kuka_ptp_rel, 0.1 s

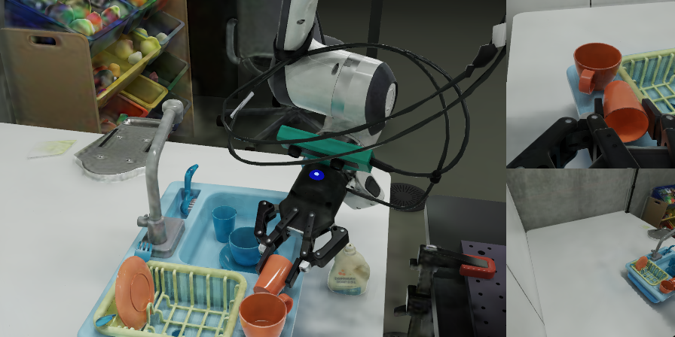R joints -4 43 -28 -132 82 95 6, 412 -33 134, 29 86 -42, 95 -31 2, 41. Camera 322 537 640, 18 -84 -51, -98 -21 0

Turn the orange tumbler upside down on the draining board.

PTP_REL {A1 -0.05, A2 0.34, A3 0.07, A4 0.14, A5 0.23, A6 0.01, A7 -0.24}
GRIP(1.8)
